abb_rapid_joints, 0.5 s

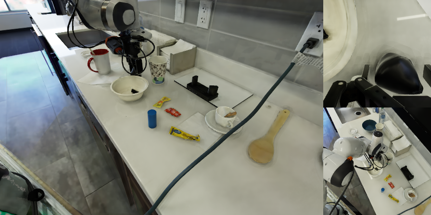R joints 4 29 2 -113 -3 142 39, 614 72 22, 0 0 -100, 50 87 0, 78. Camera 80 -399 393, 66 40 -64, 51 -86 0
MoveAbsJ [4.3,28.7,2.3,-112.6,-2.7,141.9,39.2], vmax, fine, tool0;
g_MoveTo 77.6;

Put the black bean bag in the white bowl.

MoveAbsJ [4.5,28.5,2.2,-112.6,-2.7,141.9,39.2], vmax, fine, tool0;
g_MoveTo 24.6;
